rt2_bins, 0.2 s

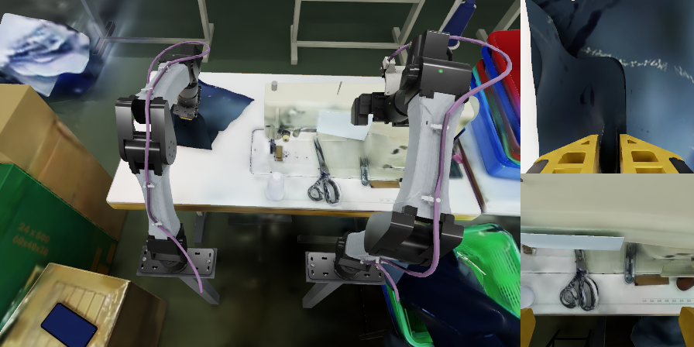R 274 -270 307, 47 1 -88, 0 -100 0, 93. L 446 251 115, 25 24 -94, 97 -9 23, 9. Camera -195 -9 838, 50 2 -86, 4 -100 0

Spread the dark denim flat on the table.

0 128 128 128 128 128 128 0 110 130 153 125 103 128 255
